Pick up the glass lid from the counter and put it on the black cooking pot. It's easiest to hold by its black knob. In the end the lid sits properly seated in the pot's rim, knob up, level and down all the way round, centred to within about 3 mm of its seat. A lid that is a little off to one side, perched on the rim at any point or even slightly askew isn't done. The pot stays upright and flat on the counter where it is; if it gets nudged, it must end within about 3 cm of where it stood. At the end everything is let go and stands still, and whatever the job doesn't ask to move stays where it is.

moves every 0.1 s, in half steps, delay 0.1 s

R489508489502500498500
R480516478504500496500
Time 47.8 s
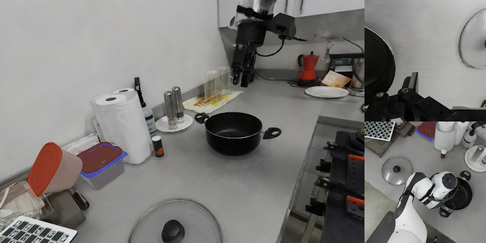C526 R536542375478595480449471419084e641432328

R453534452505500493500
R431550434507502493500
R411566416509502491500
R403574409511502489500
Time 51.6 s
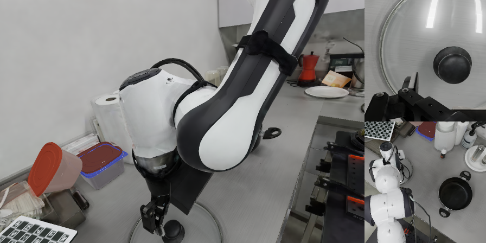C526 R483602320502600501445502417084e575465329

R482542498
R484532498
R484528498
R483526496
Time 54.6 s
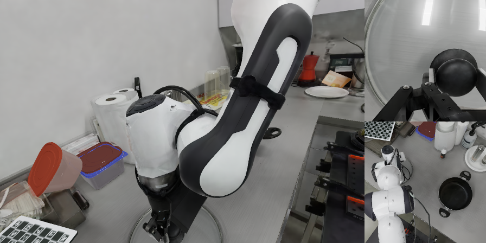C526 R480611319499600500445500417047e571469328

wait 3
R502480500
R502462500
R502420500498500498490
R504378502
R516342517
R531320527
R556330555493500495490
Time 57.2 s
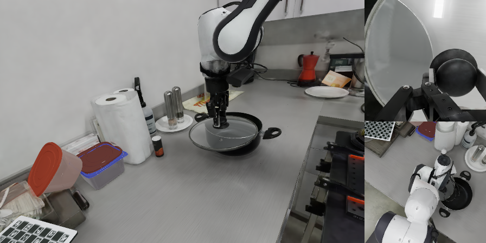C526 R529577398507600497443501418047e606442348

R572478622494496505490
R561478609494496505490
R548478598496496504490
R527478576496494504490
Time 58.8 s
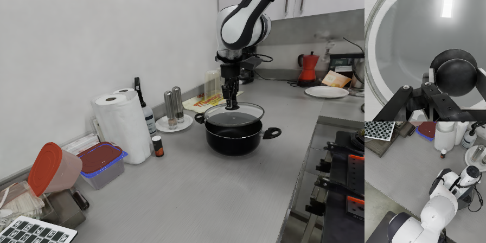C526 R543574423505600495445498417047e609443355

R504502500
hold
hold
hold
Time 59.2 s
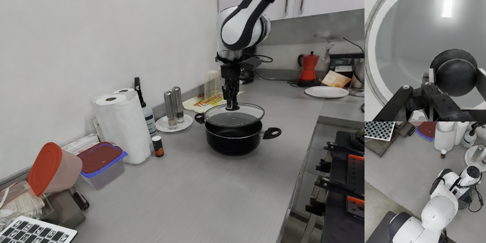C526 R544575423505600494445498417047e609444355

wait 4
R502516500
R502532500
R502534500
R500544502
R498546504
R498540504
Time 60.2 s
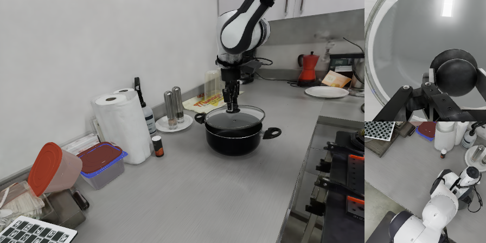C526 R544579423506600494444498417047e607445357

R498536504
R498532504
R496524502
R496520504
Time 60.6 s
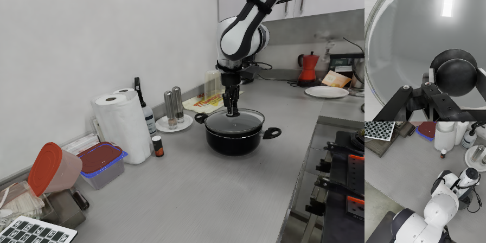C526 R544583423506600493444498417047e606446358

R496516504504500504490
R495516507507500505490
R495516507507500507490
R496518504507500507490
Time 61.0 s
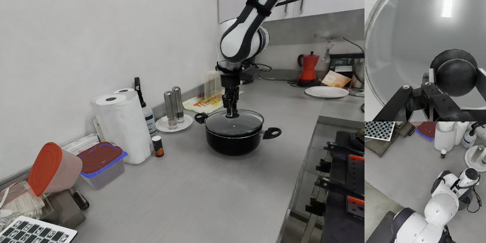C526 R543583424505600495444498417047e605447358

R498518502507500507490
R500518500507500507490
R502518498507500507490
R502516498507500507490
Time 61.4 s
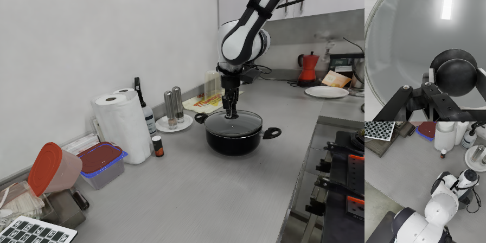C526 R543585424503600497444499417047e605447358

R504514496507498507490
R504510496507498505490
R502506498505500506490
R502504498
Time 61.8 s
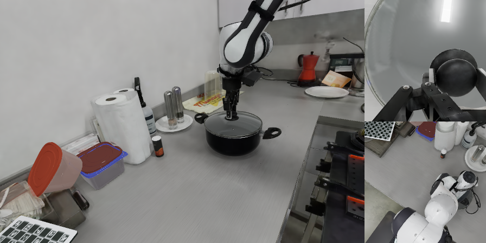C526 R543586424501600498444499417047e605447358

R502504498
R502504498
R502502496
R504500496
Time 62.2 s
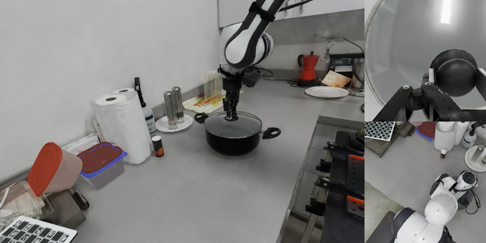C526 R543587424500600500444500417047e605447358

R504500496
R504500496
R504500496
R504500496
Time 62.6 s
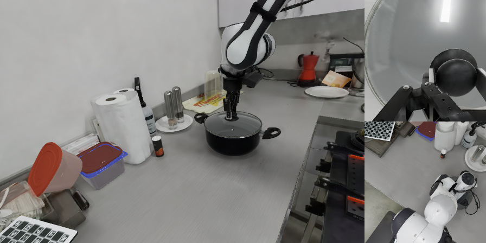C526 R543587424499600500444500417047e606447358

R504500498
hold
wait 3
R500500498500500498537
R500500498500500498537
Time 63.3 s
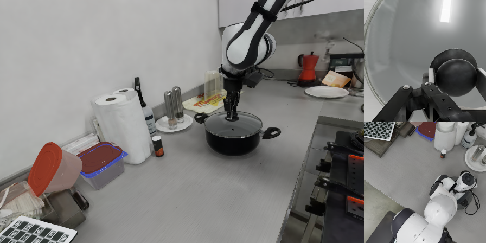C526 R543587424499600500444499417047e606446358

R502500498500500498537
R502502498500500498529
R502504498500500498520
R502506498500500498511
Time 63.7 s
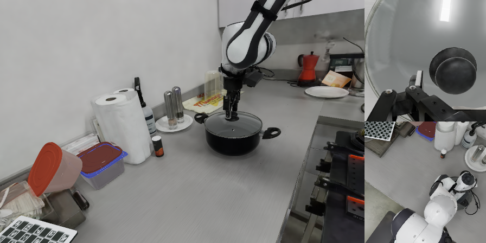C526 R543586424498600500444499417082e606446358

R502506498
R500504500
hold
hold
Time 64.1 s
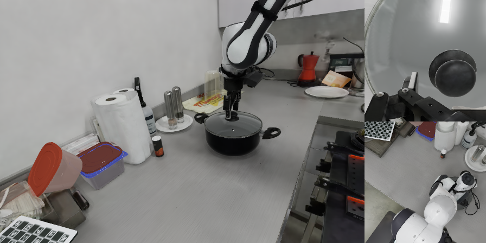C526 R543586423499600500444499417084e606446358

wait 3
R500502504
R500486504
R500468504
R500426504
R500388504
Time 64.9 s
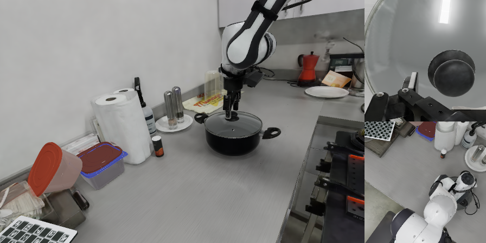C526 R544583424500600500444500417084e608444356

R500368504
R500364502
R502388500
R504414498
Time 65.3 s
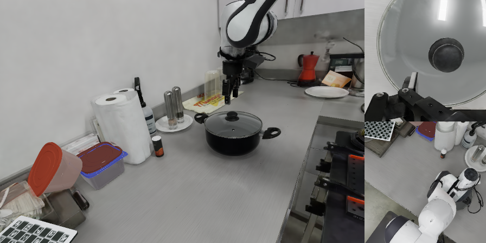C526 R543567424499600500444500417084e614440351

R504452498
R502476500
R500492502
R500498504
